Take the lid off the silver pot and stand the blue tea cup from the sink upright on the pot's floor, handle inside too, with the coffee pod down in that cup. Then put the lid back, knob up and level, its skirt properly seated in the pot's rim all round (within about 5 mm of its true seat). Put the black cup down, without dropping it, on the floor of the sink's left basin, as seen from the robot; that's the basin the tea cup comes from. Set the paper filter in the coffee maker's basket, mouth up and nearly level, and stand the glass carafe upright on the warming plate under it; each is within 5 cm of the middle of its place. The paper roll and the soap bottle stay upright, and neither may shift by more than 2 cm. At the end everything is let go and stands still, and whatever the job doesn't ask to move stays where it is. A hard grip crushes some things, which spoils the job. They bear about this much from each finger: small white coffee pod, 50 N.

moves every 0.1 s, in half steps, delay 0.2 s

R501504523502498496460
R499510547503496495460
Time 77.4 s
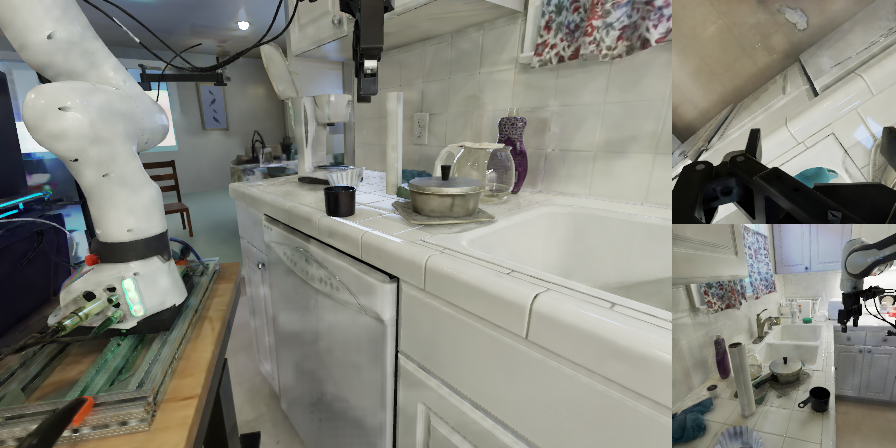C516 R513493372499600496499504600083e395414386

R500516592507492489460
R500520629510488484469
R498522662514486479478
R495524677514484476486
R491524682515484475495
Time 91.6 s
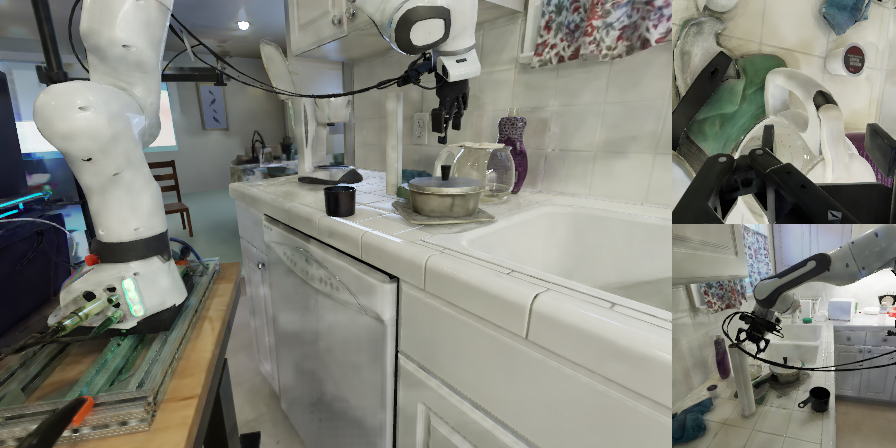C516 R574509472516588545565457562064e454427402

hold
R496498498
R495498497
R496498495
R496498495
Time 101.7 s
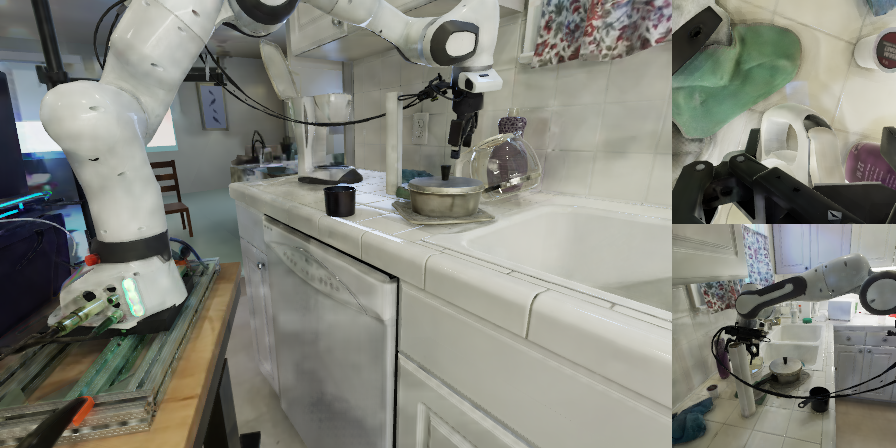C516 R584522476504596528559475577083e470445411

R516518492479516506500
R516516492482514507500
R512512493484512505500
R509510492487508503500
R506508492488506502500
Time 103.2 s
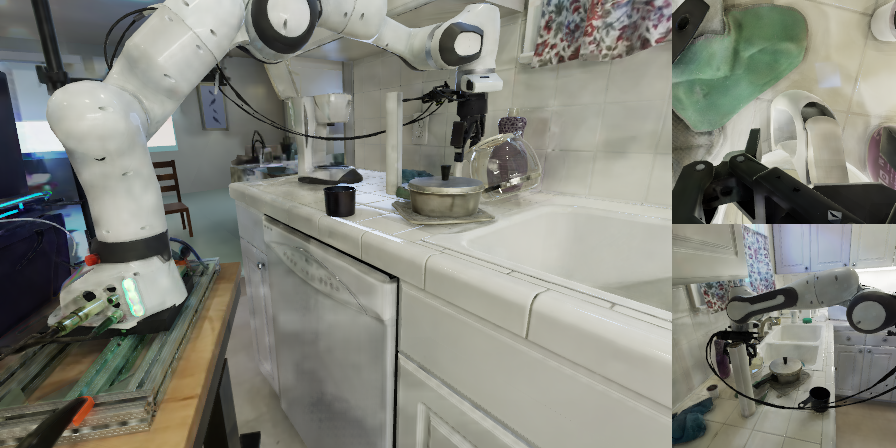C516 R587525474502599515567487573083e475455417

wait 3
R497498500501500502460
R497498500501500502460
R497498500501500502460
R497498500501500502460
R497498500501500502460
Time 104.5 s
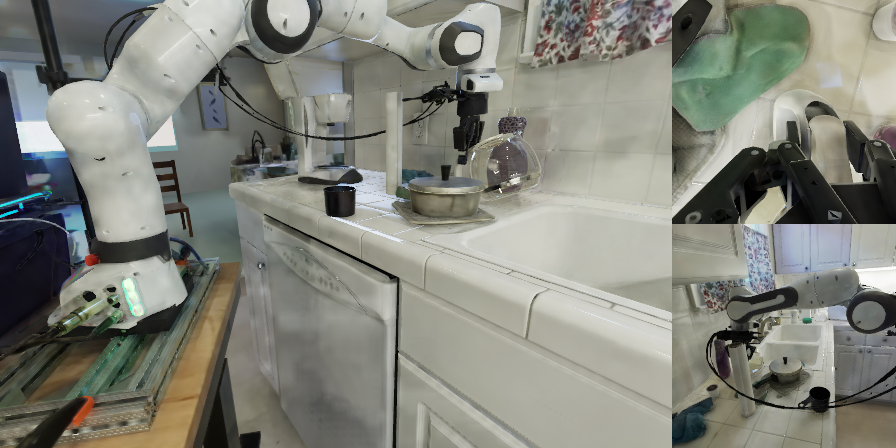C516 R587525474502599515567488573033e475455416

R500498503502500499467
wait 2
R498496501
R498492501504500499490
R497490500507500499490
R496486498509500498490
R495484497510498497490
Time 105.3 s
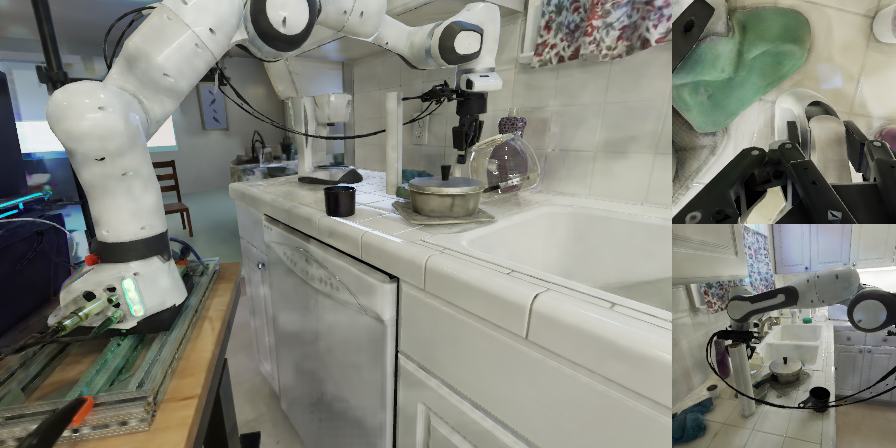C516 R586524474502599515567488573032e474454416

R492482496512496496490
R488482494513494494490
R485482491513494494490
R483480488515494493490
R481480487515494493490
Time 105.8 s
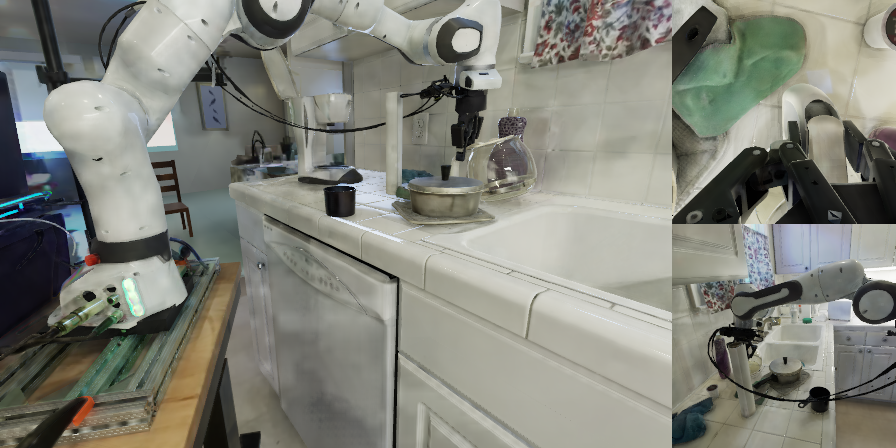C516 R585522474503598521568483572031e472449413

R480480485515494490490
R480480485514494491490
R483480485512494490490
R484478487512494490490
R488480489510496490490
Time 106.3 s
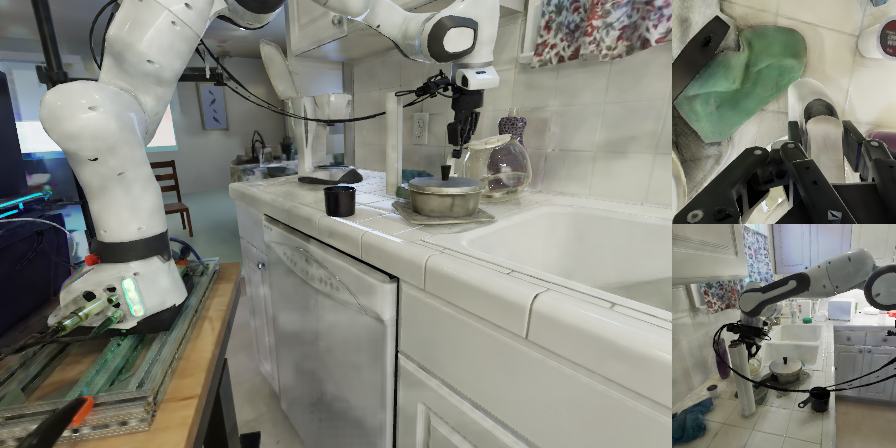C516 R582520472505595529566475571030e467441409

R491480489508496491490
R497482493506498492490
R503486495505498493490
R507488497503498495490
R512490498503496495490
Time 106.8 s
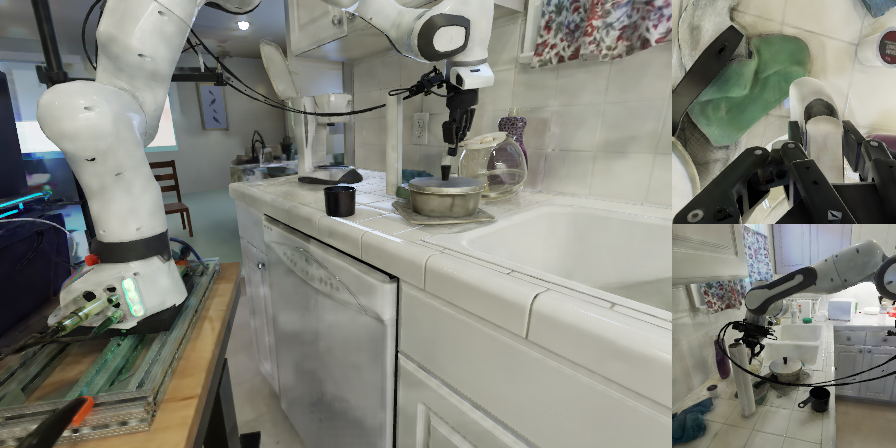C516 R578518471507594533565470570029e463436406

R514490499503496495490
R514488499503498495490
R513490500503498495490
R510492500
R506496501
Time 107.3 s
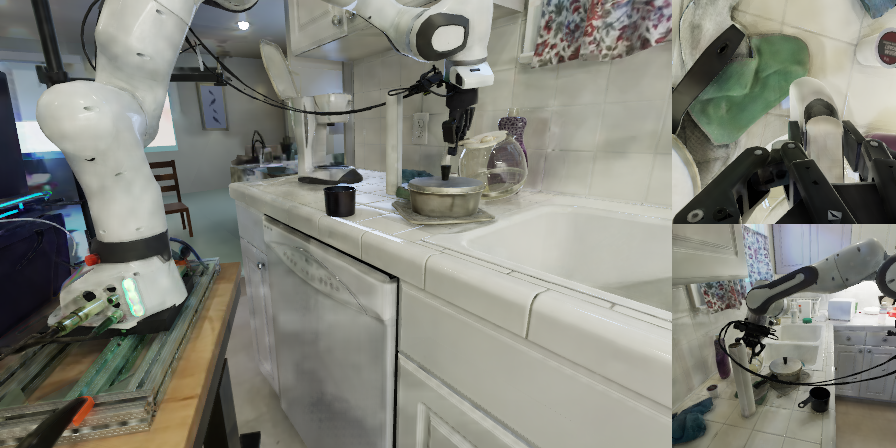C516 R579517470508594534564469570029e463435406

hold
hold
hold
R497486493502496496490
R493474482504492492490
R487452462506484485490
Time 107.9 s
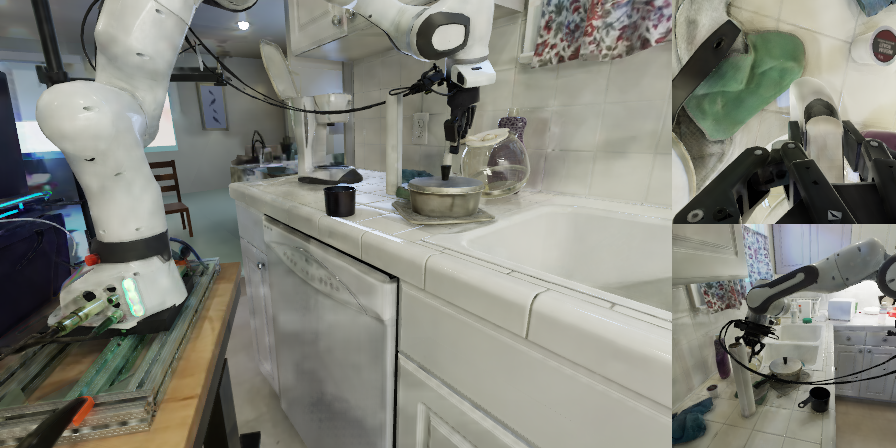C516 R579516470509593535563467571029e462434405

R480436444508478481490
R462416428506466479490
R446402420503458482490
R421398425496452488490
R399398436489450499490
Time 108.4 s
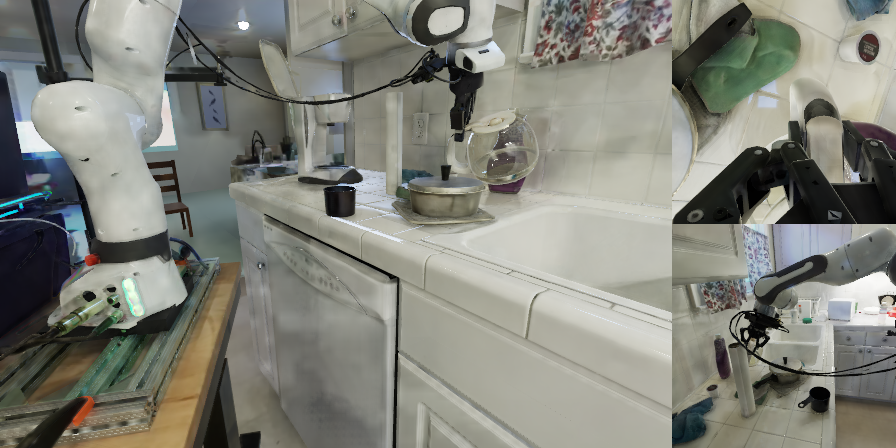C516 R579506463514590541548457576029e457429401

R383408451481450508490
R378418460476450512490
R377436463470450514490
R380450464467452517490
R383466464468454518490
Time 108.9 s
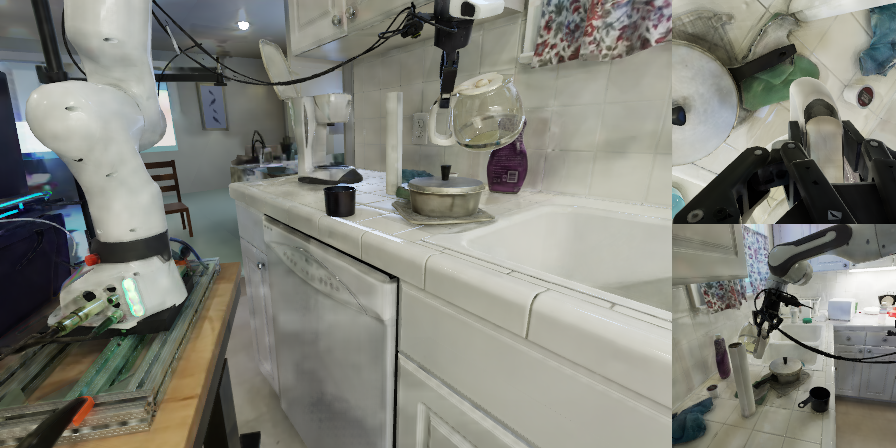C516 R562488453503592538521462590029e444421396

R384476465468454518490
R384492468470454520490
R382502472470454520490
R379512475470454520490
R376518477470452520490
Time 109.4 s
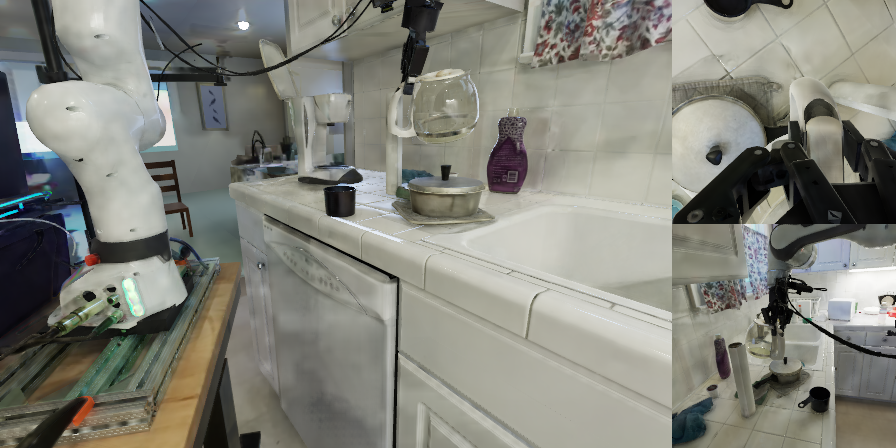C516 R539482450484597521495478597029e437418397

R376518480470452517490
R378516483470450514490
R383510489474450509490
R390506494474448506490
R400504504478448502490
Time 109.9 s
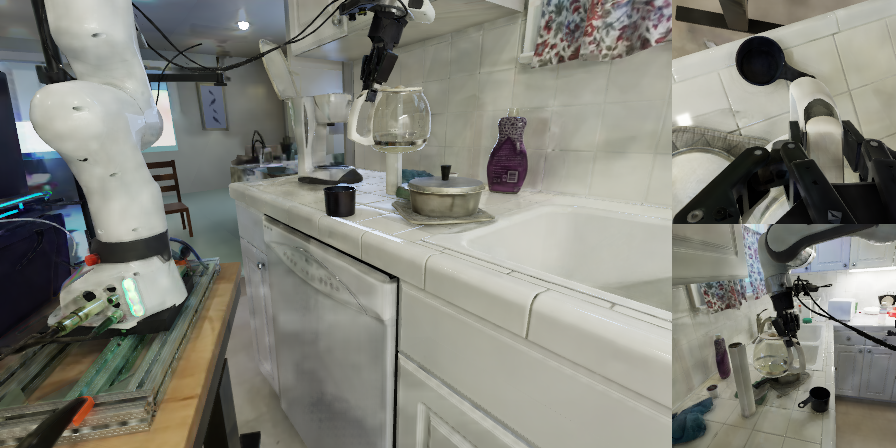C516 R517486451470596500466490593029e430416399

R409504512479446499490
R424512523483446498490
R437518533485446497490
R454532548489446496490
R468544559492446494490
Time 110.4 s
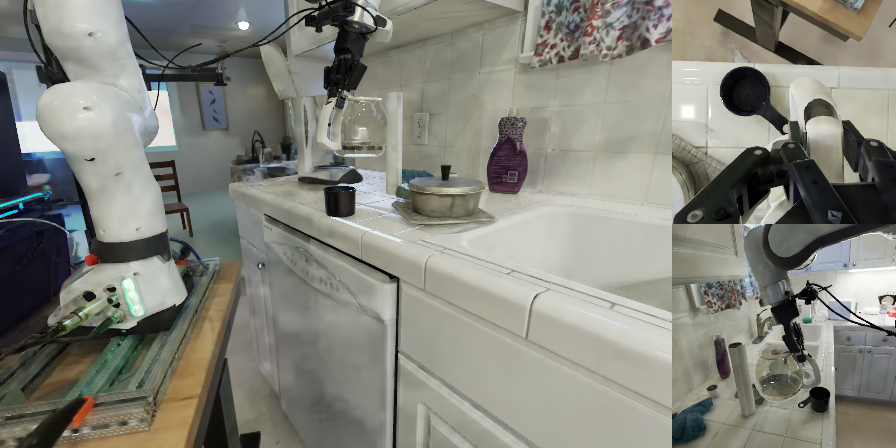C516 R499489459473594481436496576029e423415401

R485560574495446494490
R496572583497446493490
R509576583498450494490
R513576580497456497490
R519566564499464498490
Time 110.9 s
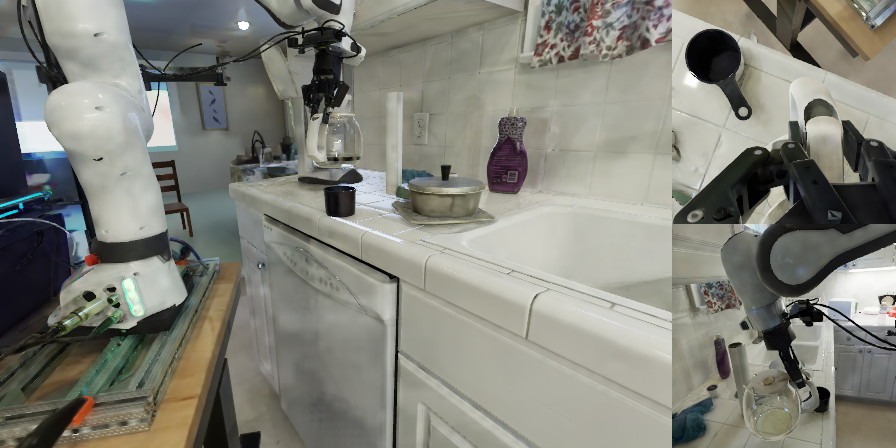C516 R489498473483595472413499550029e422415404

R523558554499472498490
R526544541497480497490
R525534531497486497490
R524518519497492497490
R524506514498496494490
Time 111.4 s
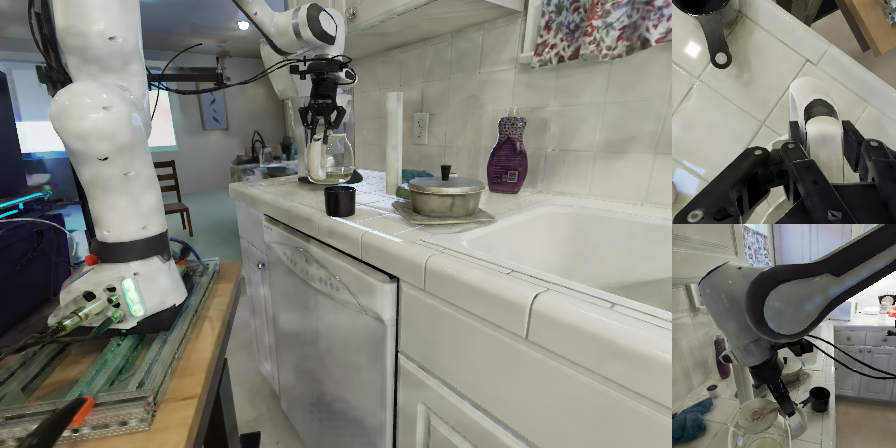C516 R488511484488595470405498531029e429418409

R525498508498498494490
R523494507498498494490
R522492505
R521492504
R518494506
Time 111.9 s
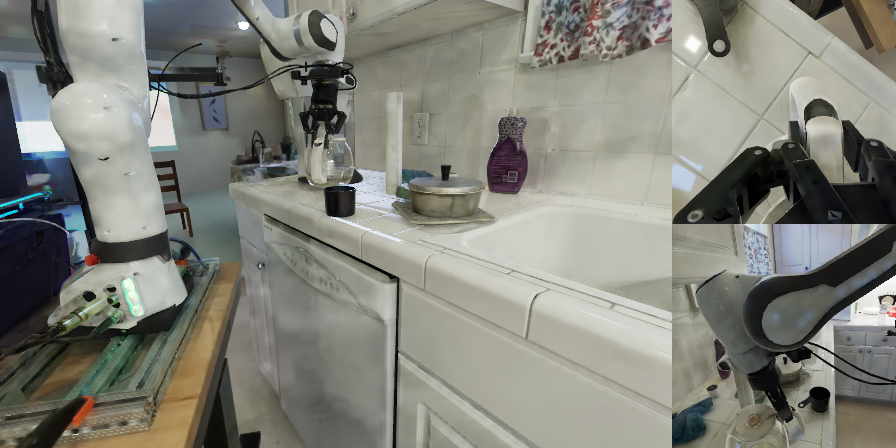C516 R489513486489595471404498529029e430418410

R512496506
R507500502
hold
hold
R496498495
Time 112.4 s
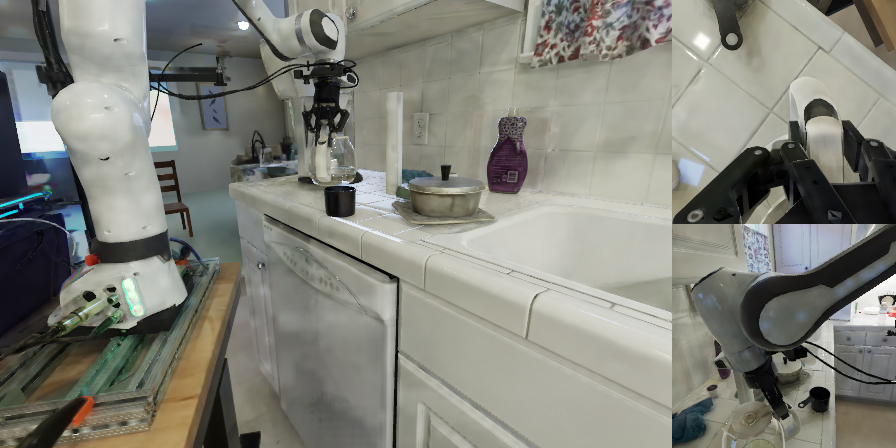C516 R491513487492595470404500527029e431419411

R495496497
R495496497
R495496497
R497498497
hold
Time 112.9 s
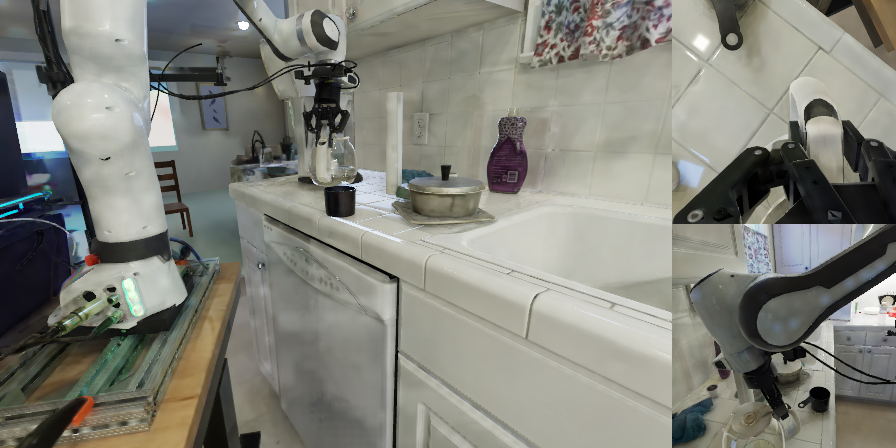C516 R491513487491595470404500528029e432419411

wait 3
R499506498
R499514498
R499524498
R499534498
R500540500
R500542500
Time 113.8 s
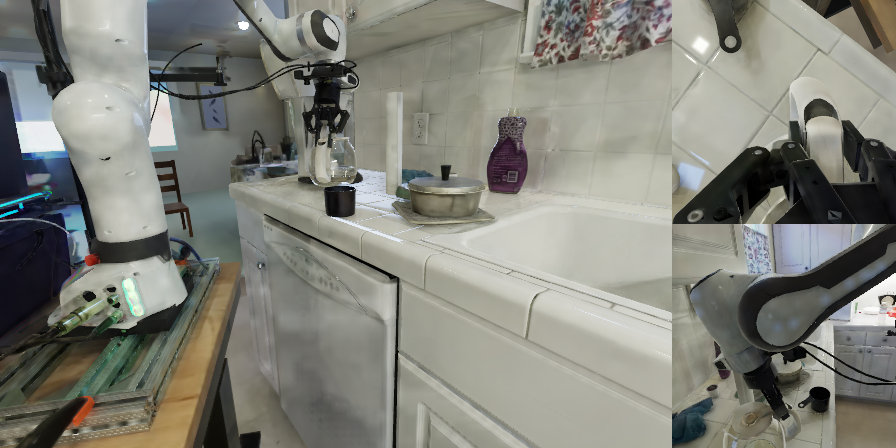C516 R491513486491595469404500529029e432419411

R501538502
R503534503
R504528505
R504524505
R504520505505500496540
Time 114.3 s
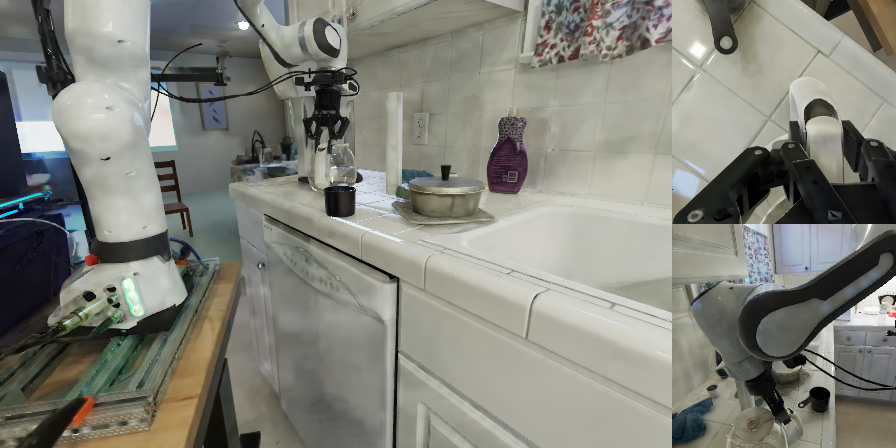C516 R491517486489594468404499529029e434420412

R502518506505500496540
R502518506505500496540
R501518504503498497540
R496504495511498494537
R493488485516498492529
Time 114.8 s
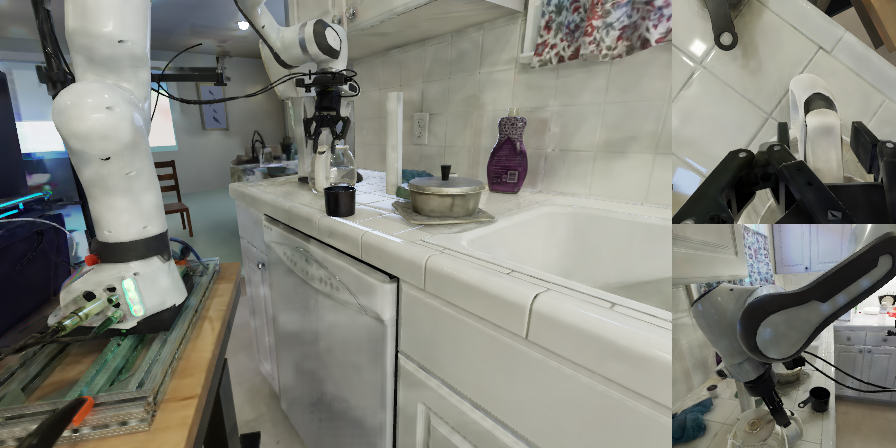C516 R491518487490594469404499529049e433420412

R488468479530498489521
R483450475540496486513
R483444473549494484505
R485448469550494482500
R486460467551494484500
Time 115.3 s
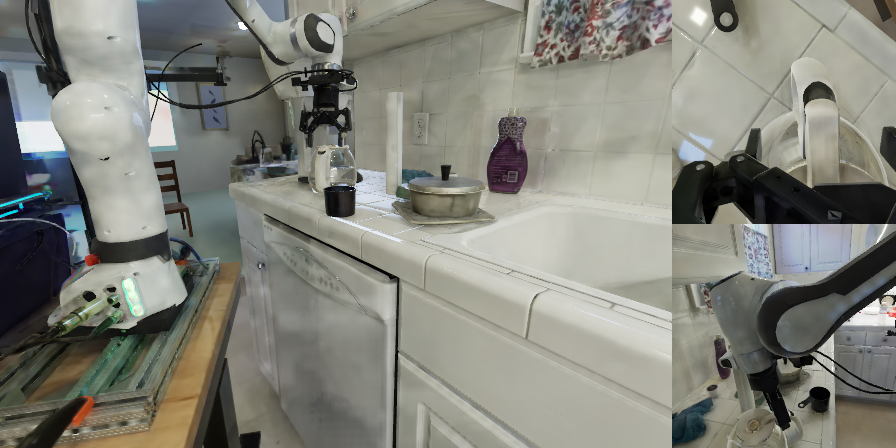C516 R492515489496598483404501529083e425417407

R490472469551494484500
R496484473553494485500
R497490477553494485500
R495496481553496485500
R493498485553496485500
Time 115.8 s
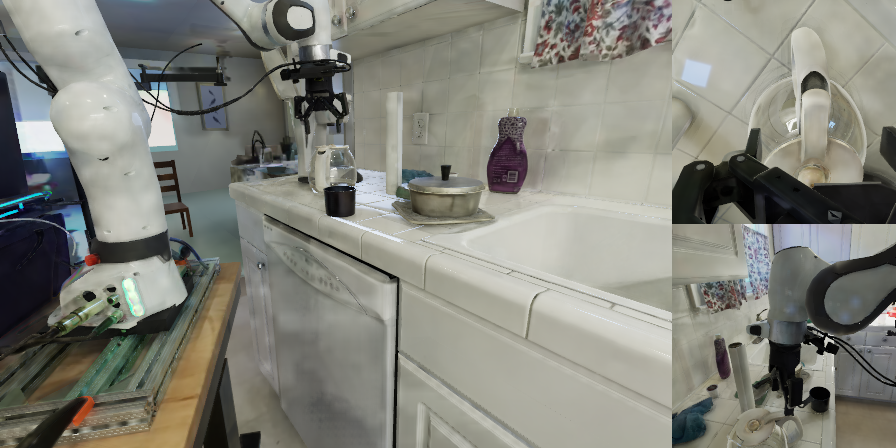C516 R492506487506598517404501528082e404413396

R491502489553496485477
R488504492553496485477
R488508492547496485481
R490510490544496485489
R491508489528496487500
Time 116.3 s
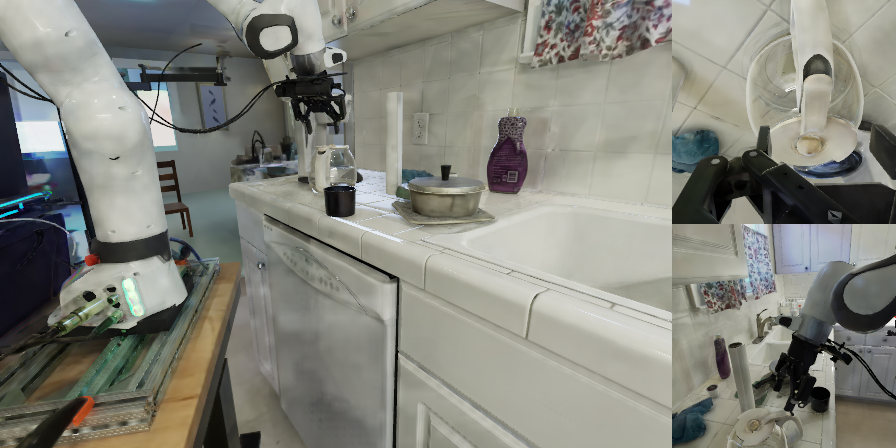C516 R492505488513586549404499527066e396414386

R494506489515498490500
R497504493505498493500
R499500496
R499502496
R501502494
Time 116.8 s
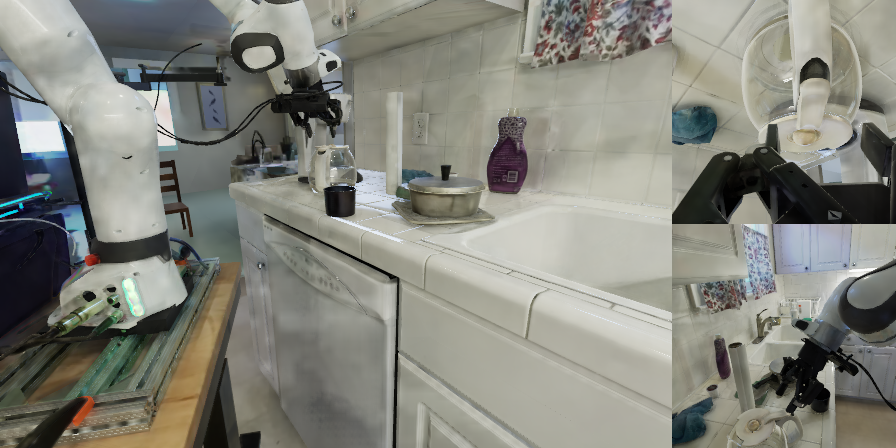C516 R491506487517577561404499527060e396414381

R501504494
R499502496
hold
hold
hold
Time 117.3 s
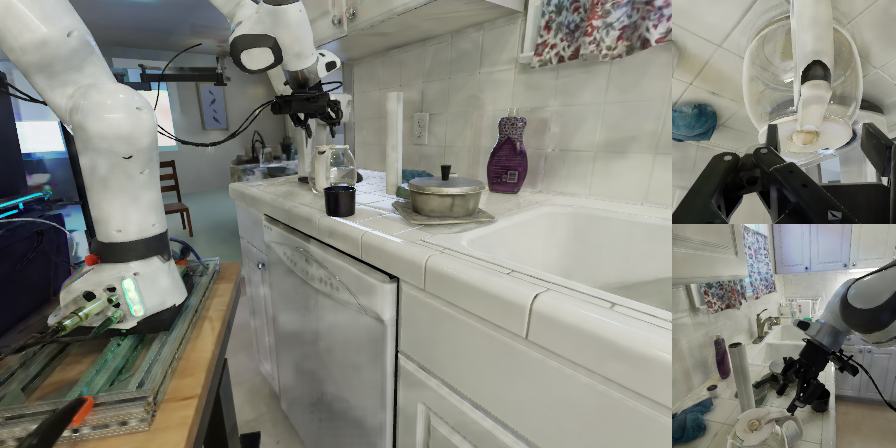C516 R491506486517577562403501526060e396414380

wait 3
R501522502
R501544504
R503560510
R507570518
R511564520
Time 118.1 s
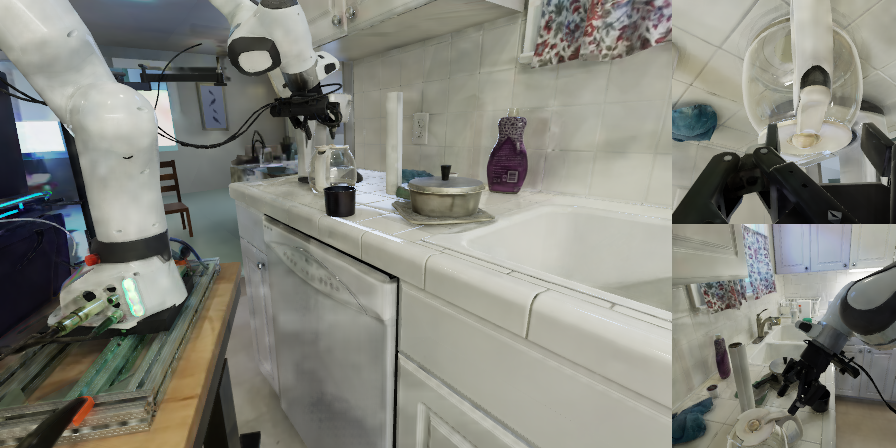C516 R490508486518576563404501526060e396414381

R514554520
R515534519
R515516519
R515504519
R515498519
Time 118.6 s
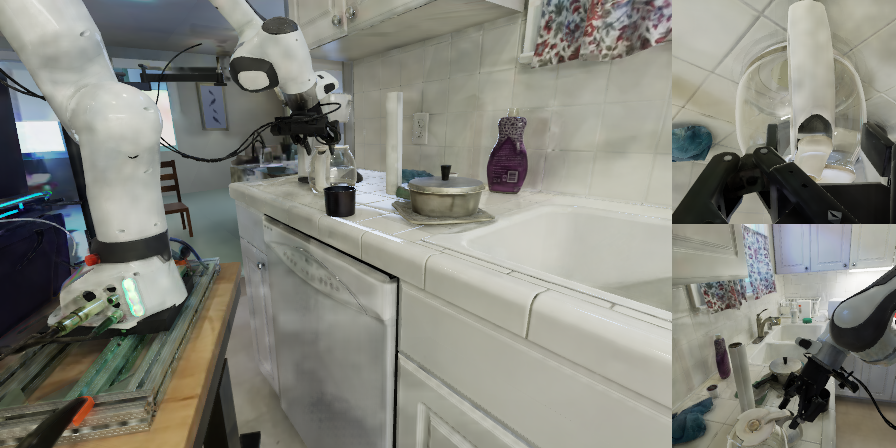C516 R490518487517577562403501526060e402413385

R514498517503500500460
R514500514501500502460
R510504510500500500460
R505504506500500500460
R501502502500500500461
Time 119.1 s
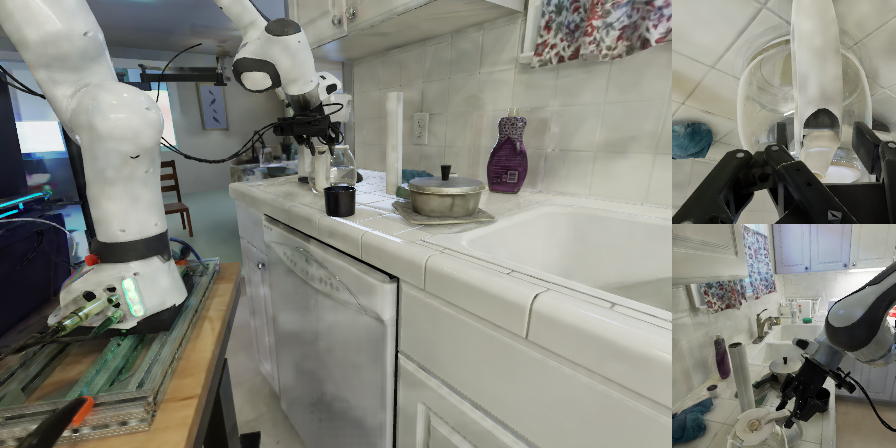C516 R491518489517576562403501526043e404413386

R497500500500500500470
R497500497500500500471
R497500497500500500471
R497500497500500500471
R497500497
R497500497
R497500497
R497500497
R497500497
R497500497
R497480497
R497462497
R503440500
R509420505501500502490
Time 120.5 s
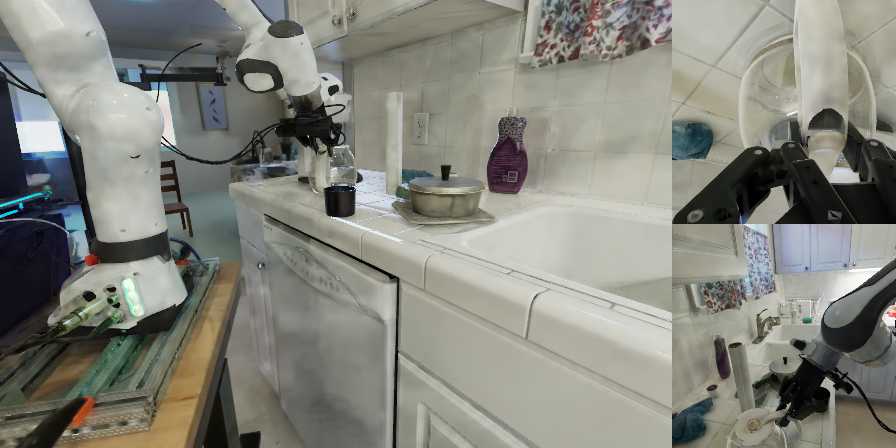C516 R492518489517576562403501526029e405413387

R533410522503496503490
R556404540504492505490
R580420561504490505490
R598440580501488504490
R605466600499488506490
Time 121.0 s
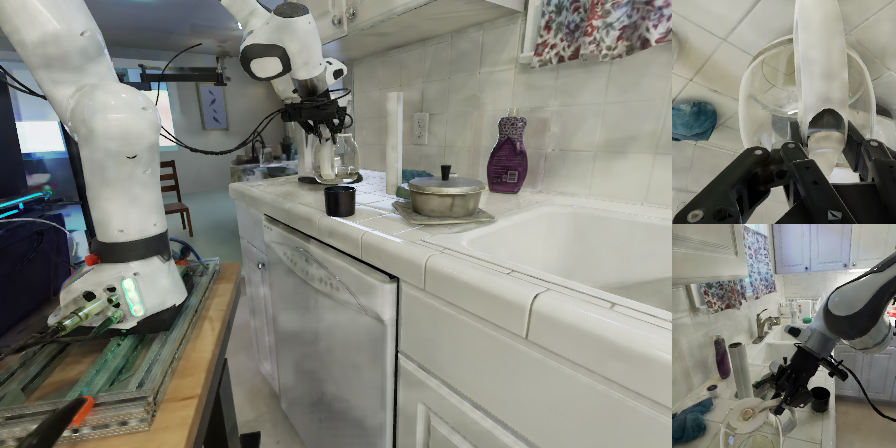C516 R496508491517576563403503523029e404413386

R606486615498486507490
R582496611498488507490
R561498600498488507490
R538492569499492506490
R519484546501494504490
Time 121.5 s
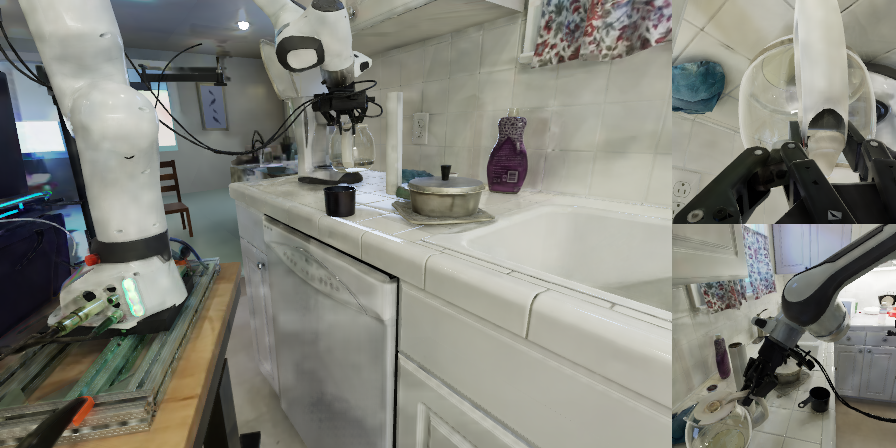C516 R510504506512576564401502516029e417413397

R509476526
R503472516
R500472513
R499474511
R502478509
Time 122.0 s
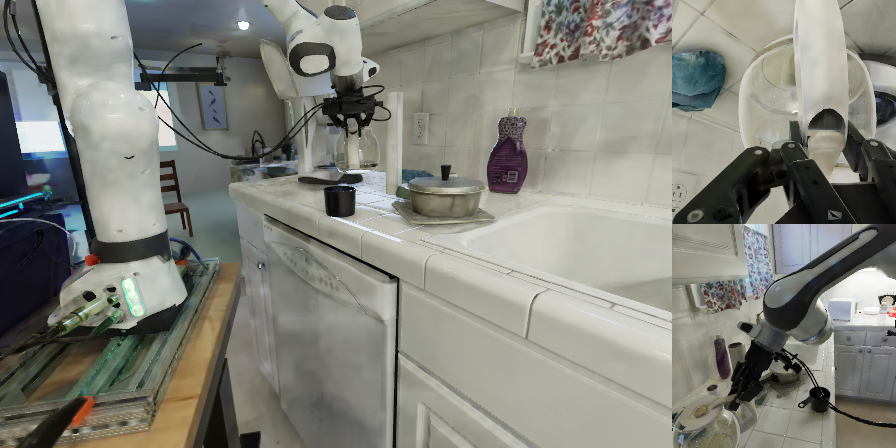C516 R514506512510576564401502514029e423415403

R503486503
R502494499
hold
hold
hold
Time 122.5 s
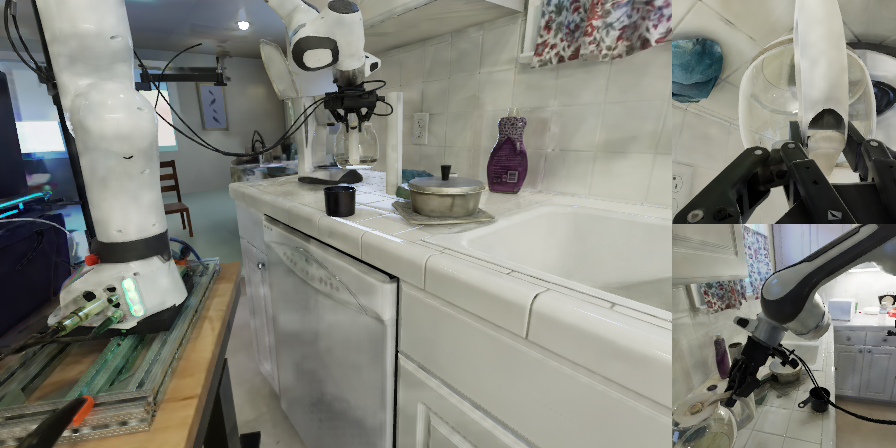C516 R514502514509576564401501512029e423415403

hold
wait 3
R488502517
R476504537
R464504560
R459504577
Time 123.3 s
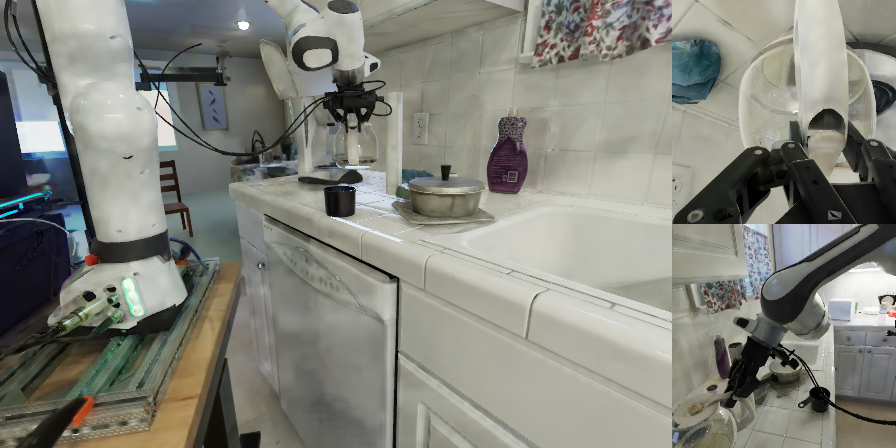C516 R513503514508576564401500513029e423415403

R461504588
R465502593501504494490
R468504593501504494490
R471504591502504496490
R479502582502504496490
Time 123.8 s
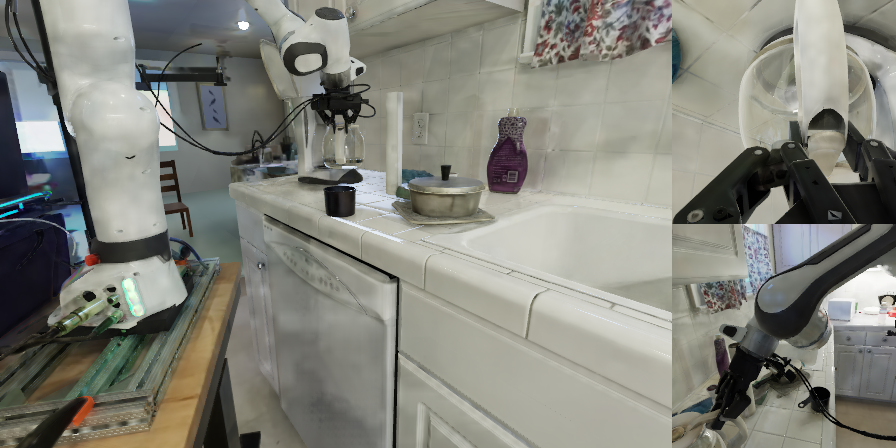C516 R503503526506577563401498511029e423416406

R484502572503504495490
R494500559503504495490
R496500549503504495490
R499500537
R500500528
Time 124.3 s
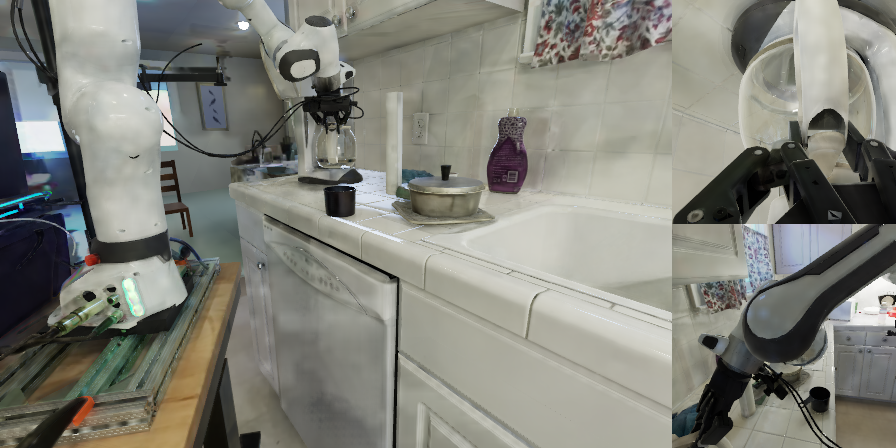C516 R497504538507577563401499512029e424417411

R501502523
R501502520
R501506517
R503508513
R503506510
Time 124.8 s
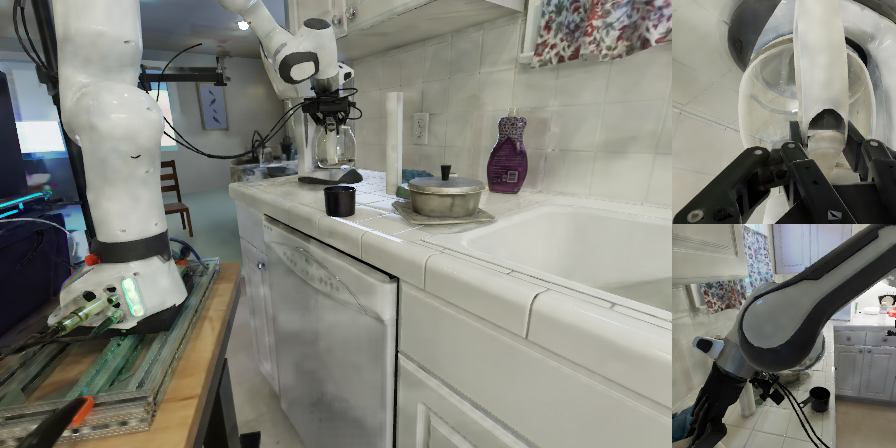C516 R496504540508577563401499513029e425418413

R503504510
R503500510
R503500510
R503500510
R503500510
R503500507
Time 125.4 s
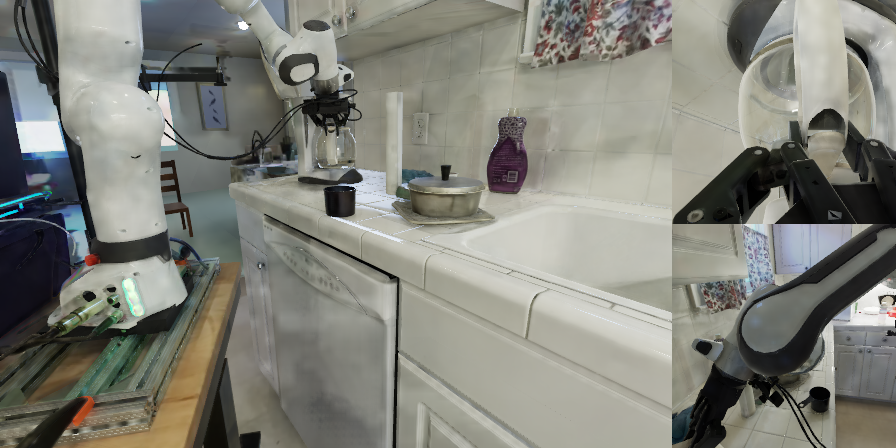C516 R496505541508577563401500513029e425418413

R504498505
R503498500
hold
hold
hold
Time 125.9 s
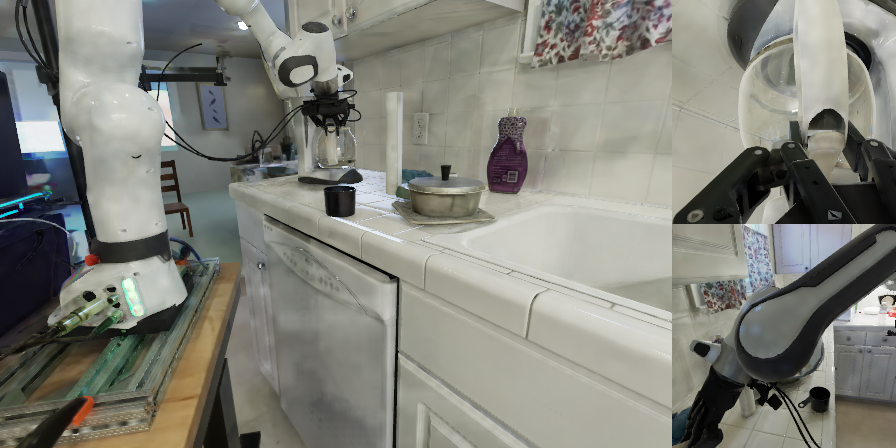C516 R497505542509576564401501513029e426418414

hold
hold
hold
R499498498500498500535
R502498499500498500535
R500498497500498500535
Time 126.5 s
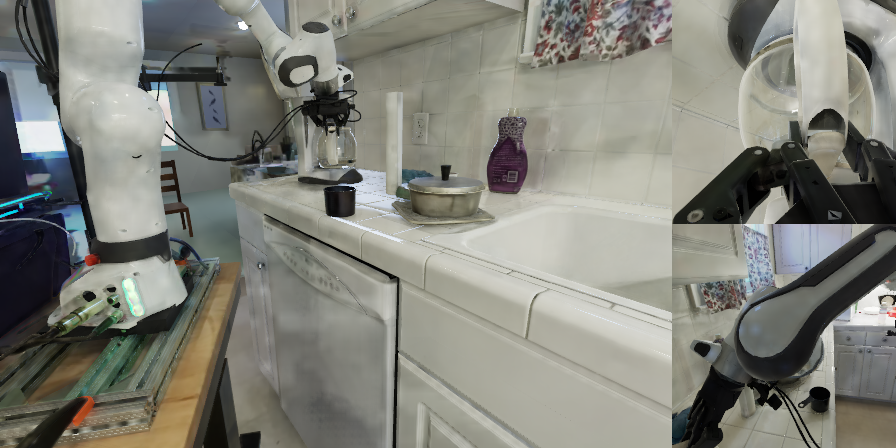C516 R497505542509576564401500514029e426418414

R498506494497498500527
R492498478496498501519
R490484462496498501511
R486454439
R479432417
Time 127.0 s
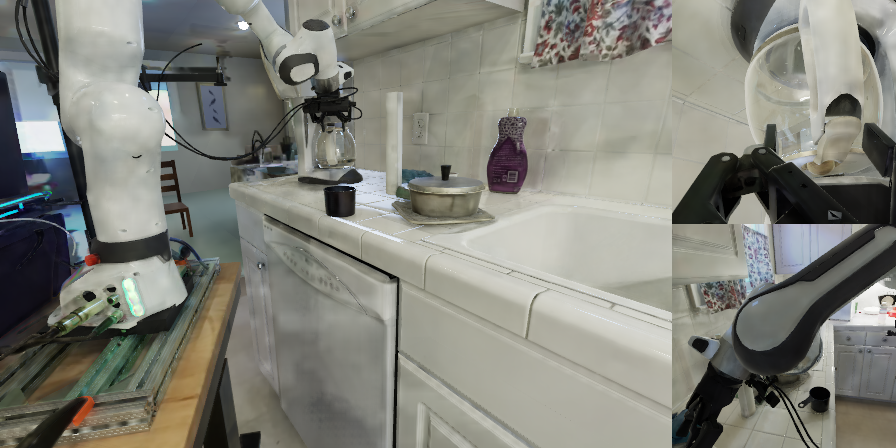C516 R498503543510575565401501514063e425418413

R481430397494498502482
R483440385491500502482
R504464360487504503485
R523486342484508505494
R545508324481512508500
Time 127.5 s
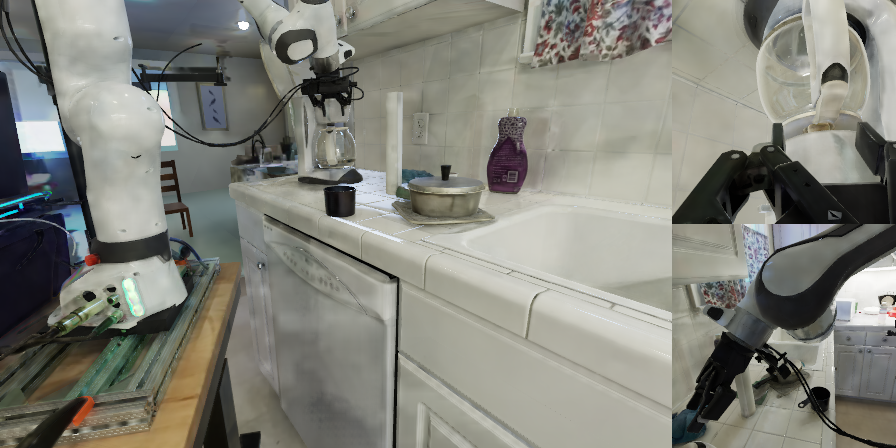C516 R499489533511574567401502514049e419415404

R559522316478514508500
R566532315478516508500
R567536319478516508500
R568536324478516508500
R568534326478516508500
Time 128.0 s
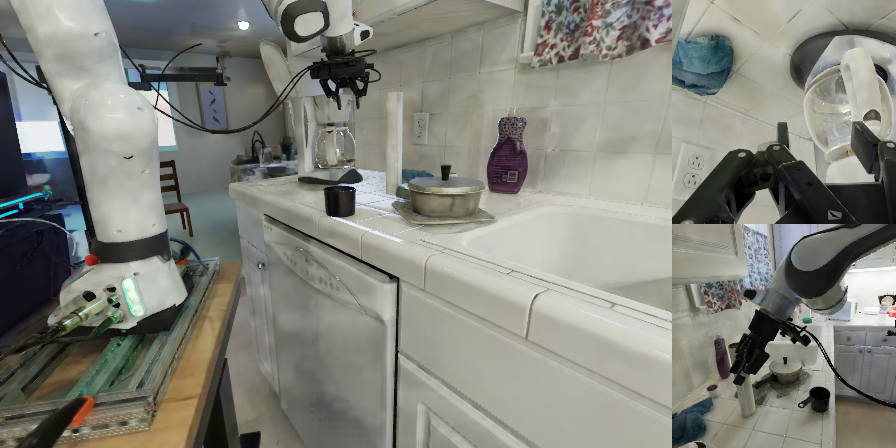C516 R512487504515579560403501522046e413413393

R570534329478516508500
R574534331479516509500
R577536334479516509500
R579536338480516511500
R586538342480514511500
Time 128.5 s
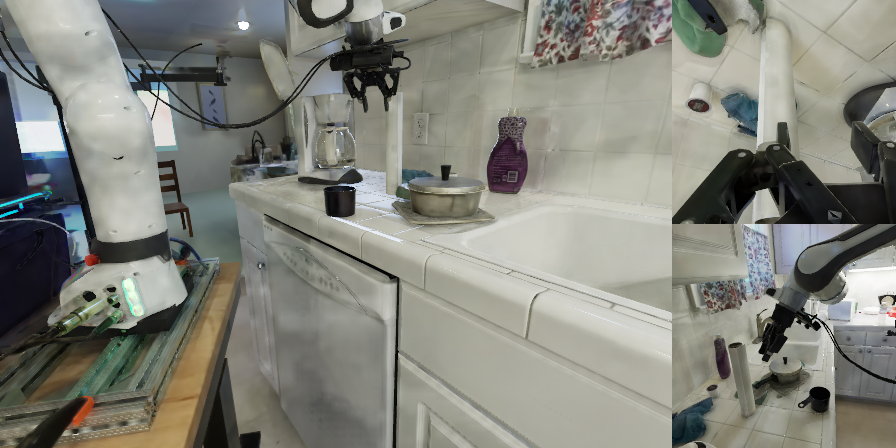C516 R529490474519584550406501534046e413413390

R592542347480514511500
R599552352479514512500
R599562355480514514500
R590572376483512514500
R581580393484510513500
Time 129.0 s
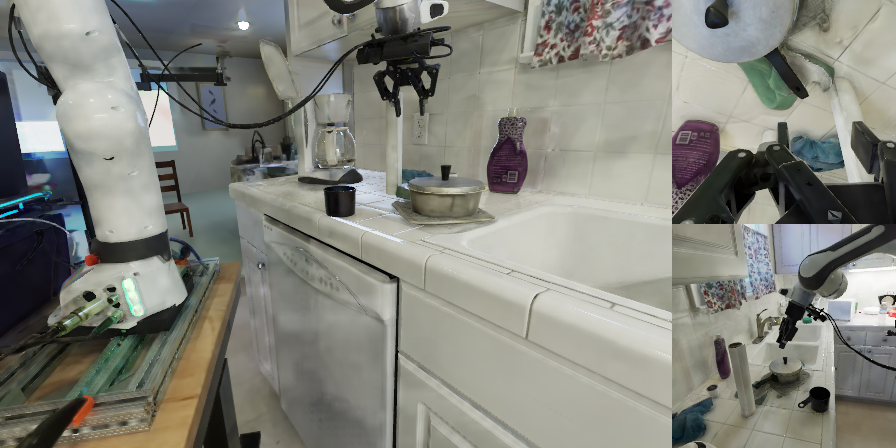C516 R546495445522588541411502545046e418413389

R557578428486506511500
R537572457490504510500
R519550479494500508500
R510530490495500507500
R506514492
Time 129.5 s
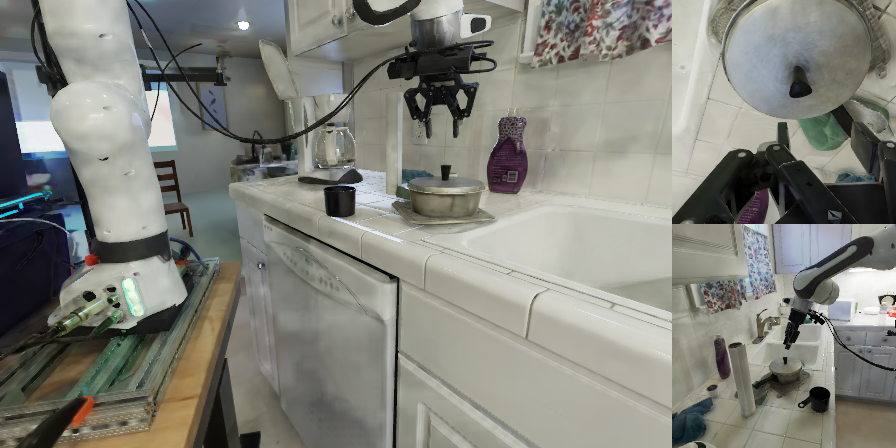C516 R558507429521592534413501550046e430415393

R504508492
R502508493
R501510492
R501510492
R499508493
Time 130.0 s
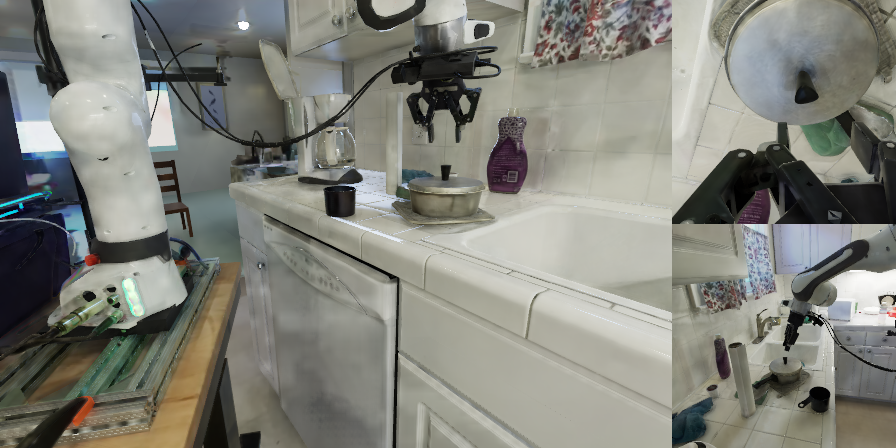C516 R559509429520592534413501550046e432416394

R497504497
hold
hold
hold
hold
